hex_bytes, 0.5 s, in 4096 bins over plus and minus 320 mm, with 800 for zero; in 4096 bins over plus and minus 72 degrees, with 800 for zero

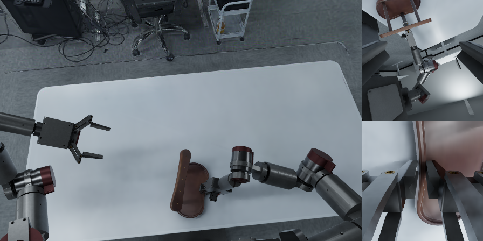R 79 1204 209, -27 96 4, -95 -27 18, 11. L -263 836 302, 82 57 -1, 24 -32 92, 82. Camera 1239, -2 91 42, 100 2 0

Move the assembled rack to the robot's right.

54E7F67E18056ECBD3FFF80080080080080080000B
